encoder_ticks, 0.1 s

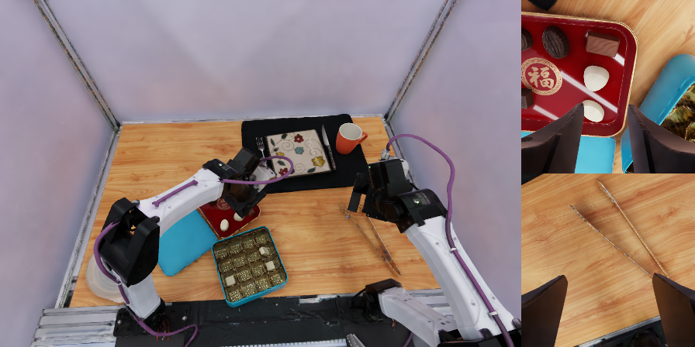R joints 11 58 59 -59 19 26, 229 -304 184, 55 -23 -80, -35 -94 3, 84. L joints -40 104 81 -47 3 11, 293 55 86, 22 -26 -94, -78 -63 -1, 42. Camera -99 23 874, 55 -3 -83, -5 -100 1
2177,2708,2723,1372,2267,2344,84,1592,3233,2966,1516,2083,2172,42

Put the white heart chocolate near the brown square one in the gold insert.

2177,2708,2723,1372,2267,2344,84,1630,3268,2946,1571,2087,2179,44
